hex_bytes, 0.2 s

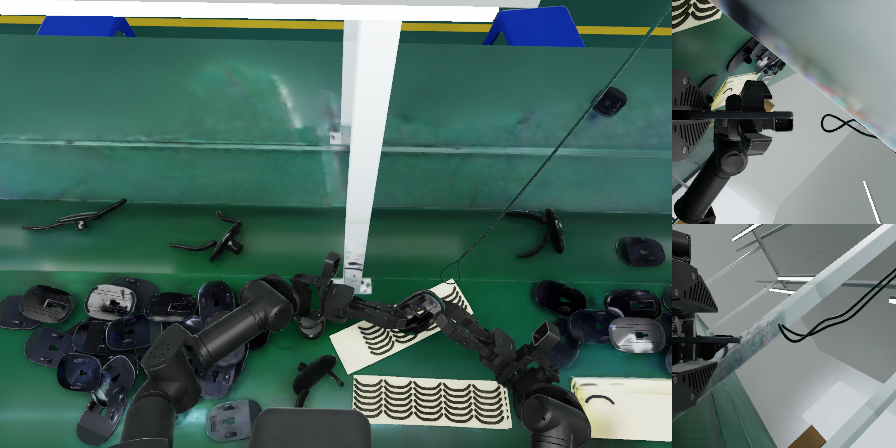R 244 1049 315, -83 -24 50, 26 62 74, 48. L 161 1096 311, 95 -7 -30, -27 -63 -73, 7. Camera 1223, 1 89 45, 100 -1 0

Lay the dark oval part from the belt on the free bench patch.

81F7F36B47BE7988102D180080E8138217C48DCFFF
